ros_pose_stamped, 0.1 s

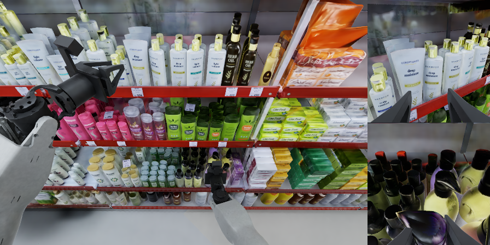R 639 -69 197, 94 3 -33, 3 -100 -1, 30. L 574 252 803, 88 -47 0, -47 -88 0, 41. Base. Camera 157 62 1042, 68 2 -73, 2 -100 -1
right_pose: {position: {x: 0.6393, y: -0.0688, z: 0.1969}, orientation: {x: -0.814, y: -0.012, z: -0.580, w: 0.012}}
right_gripper: {position: 0.0302}
left_pose: {position: {x: 0.5740, y: 0.2521, z: 0.8028}, orientation: {x: 0.688, y: -0.170, z: 0.685, w: 0.170}}
left_gripper: {position: 0.0405}
base: {forward: 0.0000, left: 0.0000, turn_left: 0.000}

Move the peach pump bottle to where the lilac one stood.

right_pose: {position: {x: 0.6348, y: -0.0652, z: 0.1953}, orientation: {x: -0.815, y: -0.013, z: -0.580, w: 0.014}}
right_gripper: {position: 0.0148}
left_pose: {position: {x: 0.5740, y: 0.2521, z: 0.8029}, orientation: {x: 0.688, y: -0.170, z: 0.684, w: 0.171}}
